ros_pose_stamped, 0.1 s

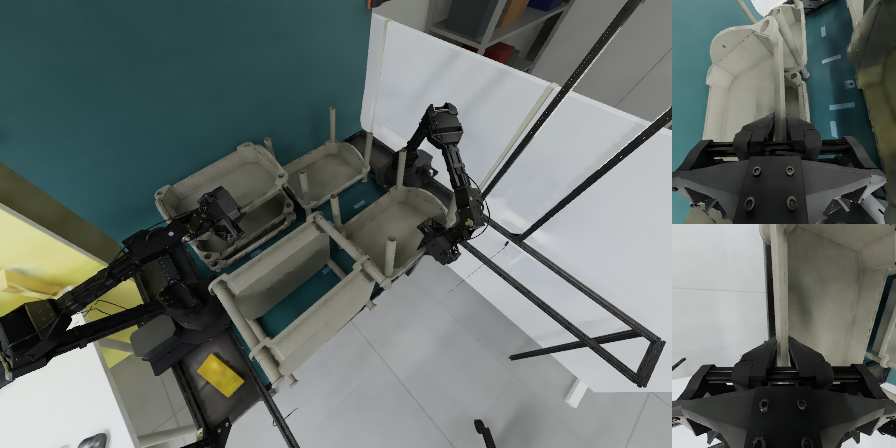R -325 -205 116, 32 26 -91, 94 1 33, 10. L 95 205 246, 35 -72 -60, -88 -3 -47, 15. Camera -451 275 867, 43 -36 -83, -63 -77 0
right_pose: {position: {x: -0.3245, y: -0.2051, z: 0.1158}, orientation: {x: 0.673, y: 0.709, z: 0.209, w: 0.024}}
right_gripper: {position: 0.0105}
left_pose: {position: {x: 0.0950, y: 0.2052, z: 0.2461}, orientation: {x: 0.571, y: -0.688, z: 0.434, w: 0.109}}
left_gripper: {position: 0.0147}

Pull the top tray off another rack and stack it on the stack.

right_pose: {position: {x: -0.3144, y: -0.1973, z: 0.0953}, orientation: {x: 0.667, y: 0.706, z: 0.233, w: 0.053}}
right_gripper: {position: 0.0000}
left_pose: {position: {x: 0.1076, y: 0.2046, z: 0.2245}, orientation: {x: 0.561, y: -0.700, z: 0.434, w: 0.078}}
left_gripper: {position: 0.0000}
